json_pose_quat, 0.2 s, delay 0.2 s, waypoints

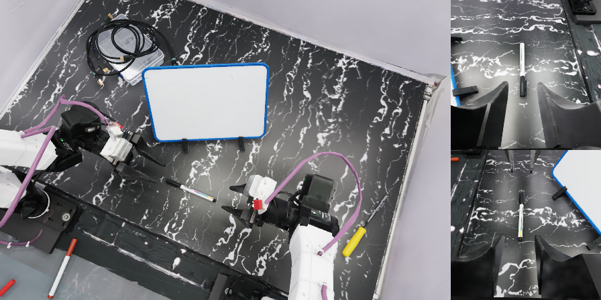R 194 -142 120, -1 97 -22, 100 1 0, 41. L 187 54 87, 0 -99 -17, -100 0 3, 40. Camera 84 -164 822, 28 11 -95, 39 -92 1
{"right": {"position": [0.194, -0.142, 0.120], "rotation": [0.441, -0.550, -0.556, -0.440], "gripper": 0.041}, "left": {"position": [0.187, 0.054, 0.087], "rotation": [0.463, 0.546, -0.534, 0.449], "gripper": 0.040}}

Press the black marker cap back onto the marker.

{"done": true}
